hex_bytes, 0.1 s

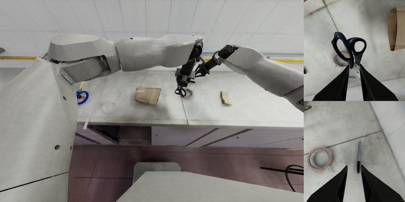R 339 406 568, -51 84 18, 34 0 94, 35. L 184 368 407, 0 100 2, -94 -1 34, 27. Base. Head 0 52. Camera 497, 0 80 60, 100 0 0

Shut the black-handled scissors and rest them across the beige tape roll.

7D28AE7F67F47B78379867797808058027FC7CAC30800800800800800
